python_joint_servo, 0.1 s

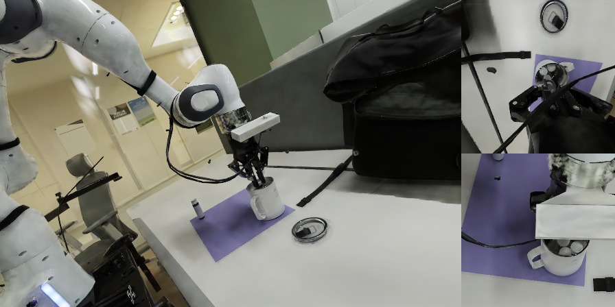R joints -26 26 12 -123 -9 147 -93, 549 -144 106, -1 -1 -100, -100 10 1, 21. Camera 189 -700 352, 48 85 -20, 76 -52 -39
arm.servo_j([-0.457, 0.462, 0.201, -2.143, -0.161, 2.574, -1.624])
arm.gripper.move(0.021)

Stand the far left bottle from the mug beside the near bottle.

arm.servo_j([-0.505, 0.274, 0.250, -2.156, -0.078, 2.408, -1.692])
arm.gripper.move(0.000)
